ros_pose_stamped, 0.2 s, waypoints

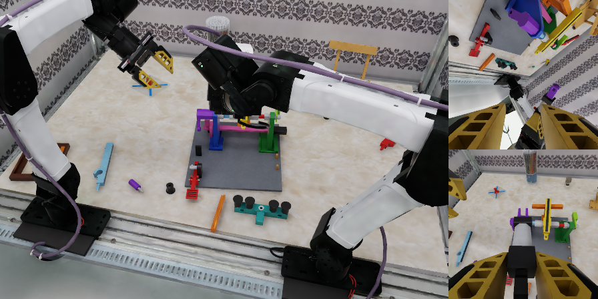R 187 -42 282, 75 33 -57, 31 -94 -14, 26. L 246 122 265, -4 -74 -67, 71 -49 50, 37. Camera -433 -181 755, 69 17 -70, 23 -97 -1
right_pose: {position: {x: 0.1867, y: -0.0422, z: 0.2818}, orientation: {x: -0.880, y: -0.108, z: -0.443, w: 0.132}}
right_gripper: {position: 0.0256}
left_pose: {position: {x: 0.2462, y: 0.1215, z: 0.2651}, orientation: {x: 0.846, y: 0.347, z: -0.172, w: 0.367}}
left_gripper: {position: 0.0368}

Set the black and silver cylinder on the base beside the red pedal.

right_pose: {position: {x: 0.1740, y: -0.0509, z: 0.2577}, orientation: {x: -0.866, y: -0.169, z: -0.461, w: 0.092}}
right_gripper: {position: 0.0000}
left_pose: {position: {x: 0.2183, y: 0.1020, z: 0.2535}, orientation: {x: 0.845, y: 0.327, z: -0.142, w: 0.398}}
